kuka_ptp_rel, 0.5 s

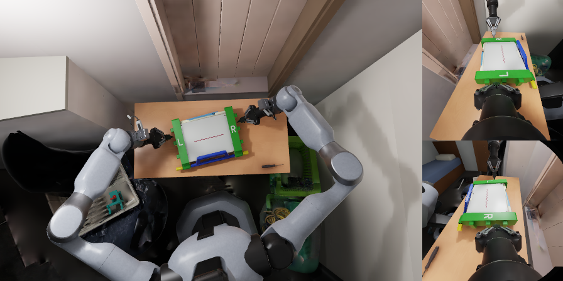R joints -142 -28 90 74 52 4 -69, 501 -280 60, 4 64 -76, 100 -7 -1, 0. L joints 137 54 -81 -79 -66 2 47, 527 36 62, -5 -64 -77, -100 8 -1, 0. Camera 284 -81 1363, 13 -4 -99, -31 -95 0

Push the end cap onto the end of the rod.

R: PTP_REL {A1 -0.06, A2 -0.51, A3 0.08, A4 1.03, A5 0.15, A6 -0.90, A7 1.15}
L: PTP_REL {A1 0.30, A2 0.86, A3 -0.35, A4 -0.04, A5 -0.34, A6 0.57, A7 -0.75}
